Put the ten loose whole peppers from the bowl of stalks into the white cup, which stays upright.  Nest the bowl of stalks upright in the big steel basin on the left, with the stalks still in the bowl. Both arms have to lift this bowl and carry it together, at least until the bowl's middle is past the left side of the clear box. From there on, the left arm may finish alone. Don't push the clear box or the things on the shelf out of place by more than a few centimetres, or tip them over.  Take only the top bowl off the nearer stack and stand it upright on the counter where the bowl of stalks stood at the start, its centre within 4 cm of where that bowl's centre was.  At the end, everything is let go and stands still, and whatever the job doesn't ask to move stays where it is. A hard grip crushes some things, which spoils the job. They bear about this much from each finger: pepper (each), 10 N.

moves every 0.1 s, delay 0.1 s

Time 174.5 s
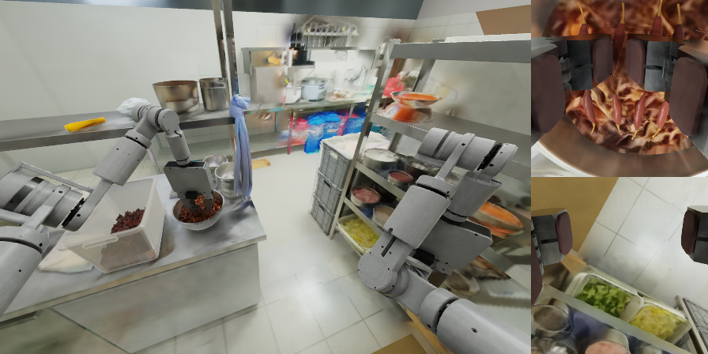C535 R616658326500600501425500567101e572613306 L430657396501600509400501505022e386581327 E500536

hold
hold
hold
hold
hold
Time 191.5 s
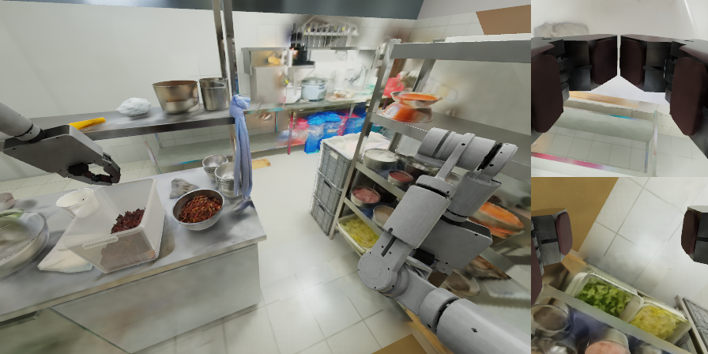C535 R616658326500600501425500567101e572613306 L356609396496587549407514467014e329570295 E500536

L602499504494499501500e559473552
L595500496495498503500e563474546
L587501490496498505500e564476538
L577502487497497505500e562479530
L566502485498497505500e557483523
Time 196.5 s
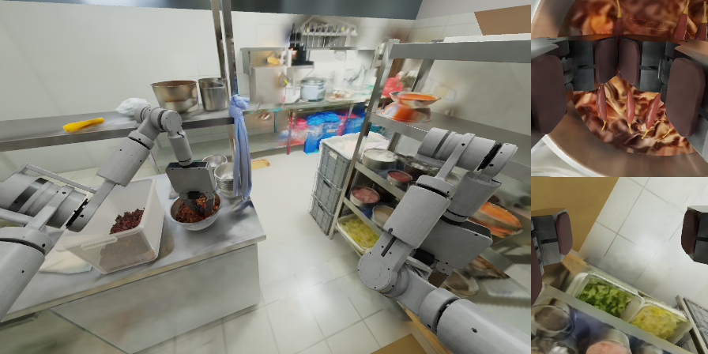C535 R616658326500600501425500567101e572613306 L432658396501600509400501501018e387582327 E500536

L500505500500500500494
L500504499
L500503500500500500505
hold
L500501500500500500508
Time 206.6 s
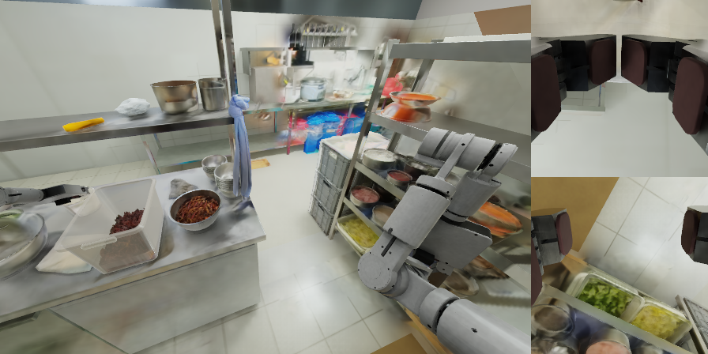C535 R616658326500600501425500567101e572613306 L262654428463559572411500454013e322601270 E500536

hold
L500500500500500500505
hold
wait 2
L500497498e499499499
L501485494499500499500e496494497
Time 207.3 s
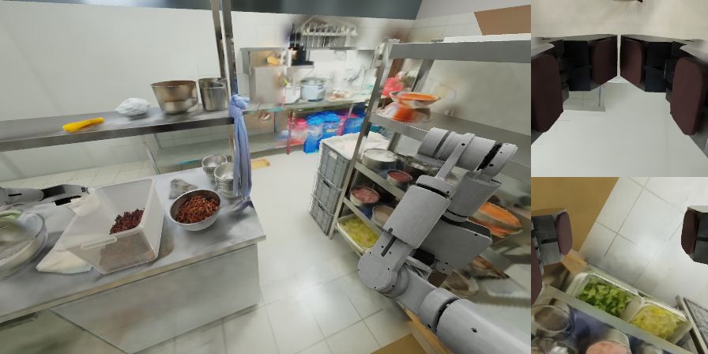C535 R616658326500600501425500567101e572613306 L262654428463559572411500454014e321600269 E500536

L502470487498501498500e492488494
L503455480498502498500e489484489
L505447469498502498500e487482484
L508443460497503498500e486481480
L511445450496504498500e487482477
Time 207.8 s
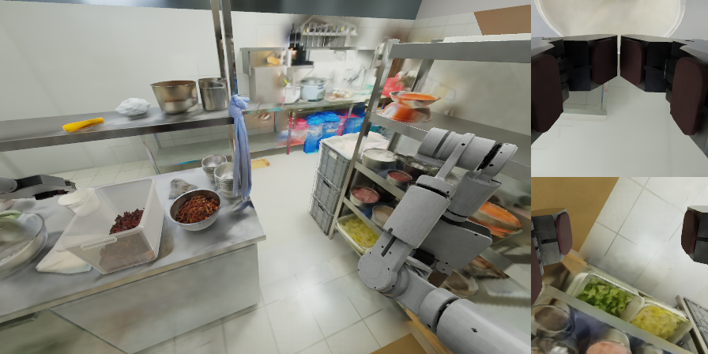C535 R616658326500600501425500567101e572613306 L265636416467564569410501456014e317594264 E500536

L514449442496504497500e488485474
L516457435495504498500e490488473
L517465432495504499500e492492473
L518474433494504498500e494495474
L517483437494503498500e496498478
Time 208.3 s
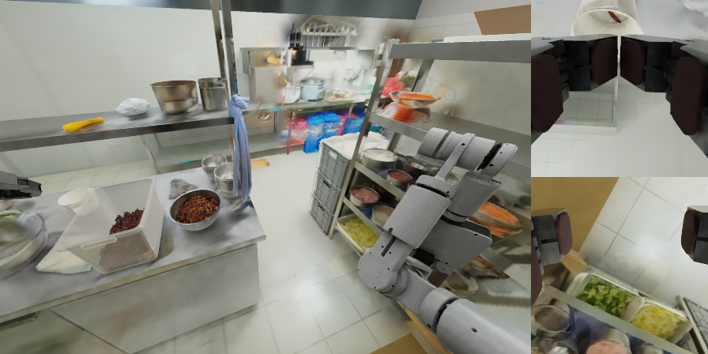C535 R616658326500600501425500566101e572613306 L274616383475573564407501463014e312588251 E500536

L514488447496502499500e498501480
L511493459497502500500e499503484
L507498475e500502490
L502499492e500501496
hold
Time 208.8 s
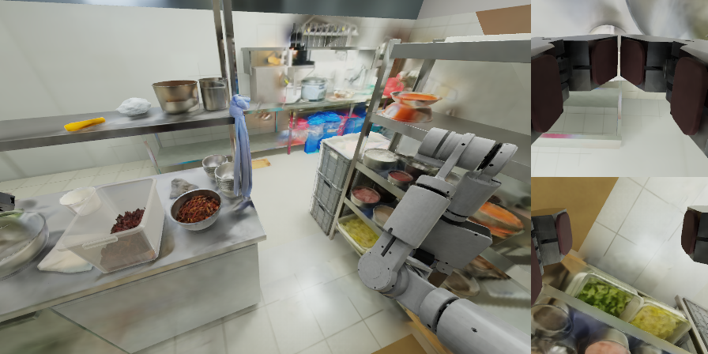C535 R616658326500600501425500567101e572613306 L280611362478577560406500466014e311588243 E500536

hold
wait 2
L504500503500501499500e500499505
L517499513499501498500e500496515
L534497527499501496500e501491529
L551497538498502495500e504487541
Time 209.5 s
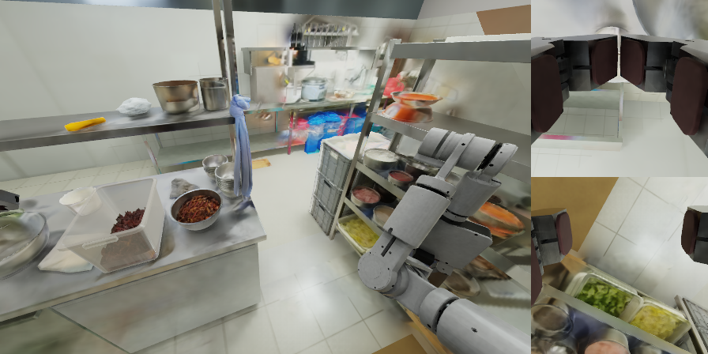C535 R616658326500600501425500567101e572613306 L285612365481578559406502467014e311587248 E500536

L566496544497502494500e508484552
L582499547495502493500e514482561
L593499546494502493500e520478566
L599497542494502495500e528475568
L604496535494501497500e536474569
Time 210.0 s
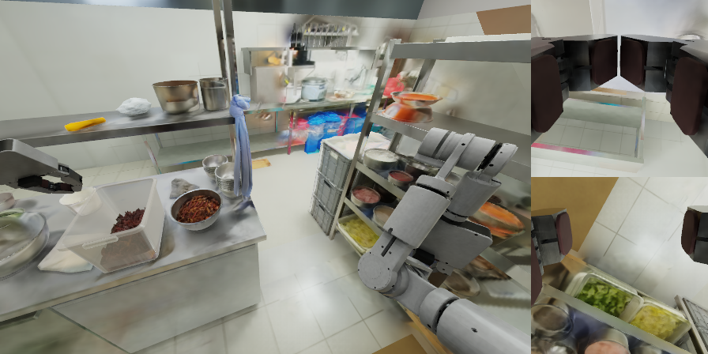C535 R616658326500600501425500567101e572613306 L325610387492584554406512468014e318577276 E500536

L606497526493500498500e544472567
L605498518493499500500e551471563
L601499509494498502500e556472557
L594499501495498503500e559475549
L584500496496498504500e559477541
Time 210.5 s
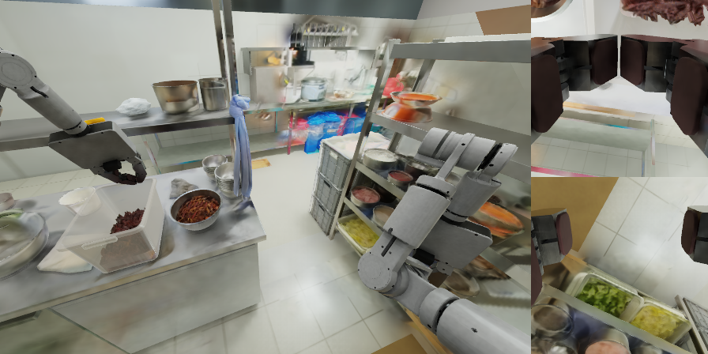C535 R616658326500600501425500567101e572613306 L378610397492590543408510463014e342564308 E500536

L574500492497498504500e557480533
L562501490498498505500e552483525
L548501490499497505500e544486518
L534501491499498503500e532491512
L520500494e519495506
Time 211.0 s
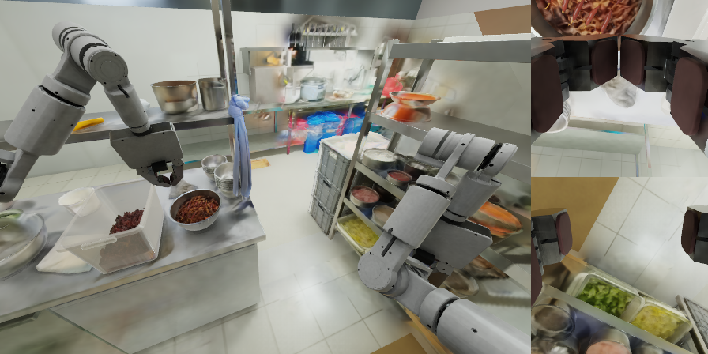C535 R616658326500600501425500567101e572613306 L410610392483591538410501457014e367555323 E500536

L508500498e507498502
hold
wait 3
L501503502500501501500e501502501
L504509507499504500500e502508501
L507517513497508499500e501516502
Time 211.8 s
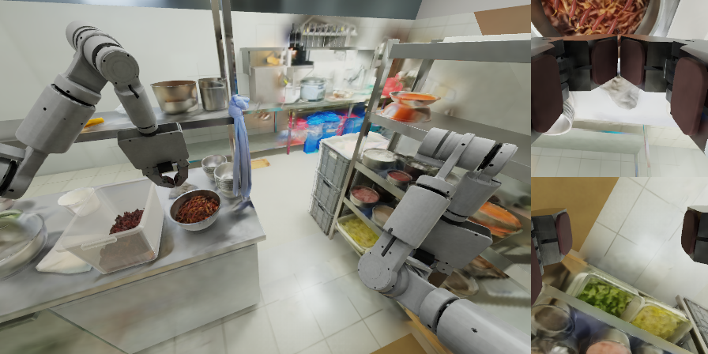C535 R616658326500600501425500567101e572613306 L414610392483591538409500458014e371555324 E500536

L509526518496511498500e501523502
L508533522496513498500e500529502
L506538524496514498500e501533501
L504543524495515498500e502535500
L500547522495515499500e501535498
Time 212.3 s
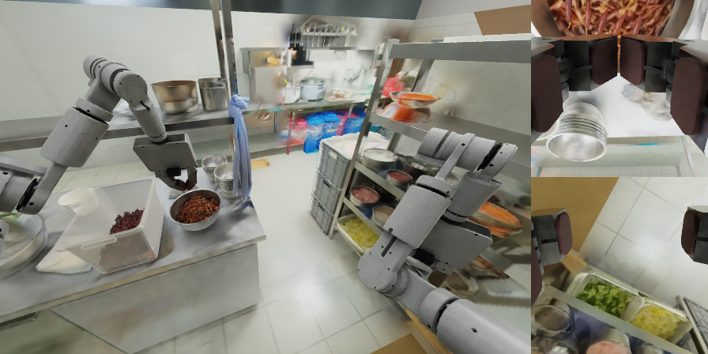C535 R616658326500600501425500567101e572613306 L417625404493593535402500481014e372567325 E500536

L496548519496514499500e500534497
L494546516497512499500e500531496
L492541512497510500500e500526496
L493533507498507501500e501519497
L496520503499504500500e501512498
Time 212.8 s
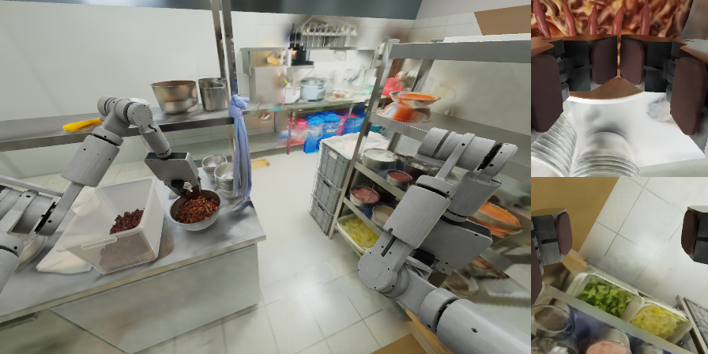C535 R616658326500600501425500567101e572613306 L415647413501595530400500504014e372582323 E500536

L498508501e500505499
hold
hold
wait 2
L502502500500501500511
L503505501500502500511
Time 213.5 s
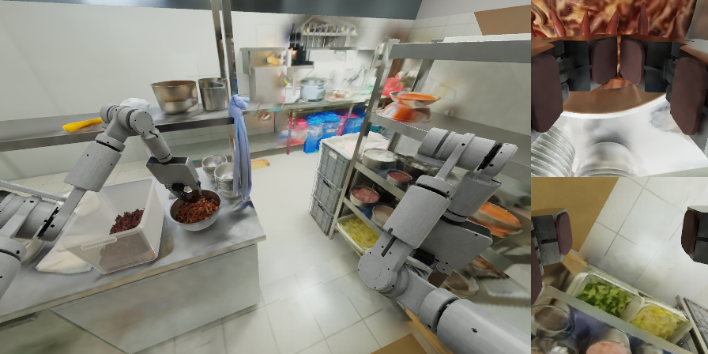C535 R616658326500600501425500567101e572613306 L414651413502596529400500507018e372585322 E500536

L502505501
L502504501500501500500
L502504500500502500500
L501503500
L500503500
